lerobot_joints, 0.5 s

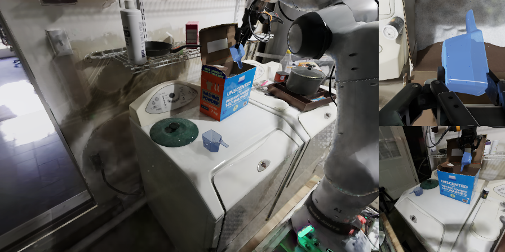R joints -7 27 -28 -63 21 99 -38, 676 -288 352, 25 3 -97, -11 99 0, 43. Camera 6 534 562, 65 -49 -58, -59 -81 1
{"j1.pos": -7.1, "j2.pos": 26.6, "j3.pos": -27.9, "j4.pos": -62.8, "j5.pos": 21.0, "j6.pos": 99.3, "j7.pos": -37.8, "grip.pos": 51}

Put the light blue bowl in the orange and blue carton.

{"j1.pos": -4.7, "j2.pos": 25.2, "j3.pos": -27.8, "j4.pos": -75.0, "j5.pos": 20.8, "j6.pos": 109.3, "j7.pos": -39.6, "grip.pos": 3}
